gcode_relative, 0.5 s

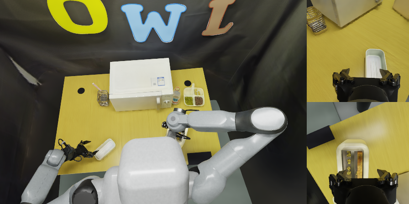R 321 -172 258, 18 -6 -98, 34 94 1, 89. L 286 353 96, 38 -49 -78, -75 -66 4, 89. Camera 1 -41 1356, 42 -2 -91, -7 -100 -1

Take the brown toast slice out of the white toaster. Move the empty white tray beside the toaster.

T1 G91 G1 X0.0 Y0.0 Z0.0 A0.0 B0.0 C0.0 S88.7
T2 G91 G1 X-3.0 Y-1.4 Z-3.7 A0.1 B0.7 C-0.6 S88.4
